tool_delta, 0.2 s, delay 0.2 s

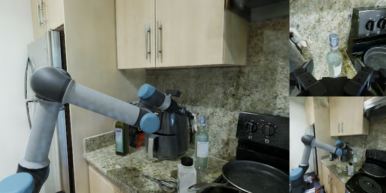R 219 223 919, 76 50 40, 46 1 -89, 85. Camera 544, 0 13 99, 100 1 0

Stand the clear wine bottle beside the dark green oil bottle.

R501499527500500500481
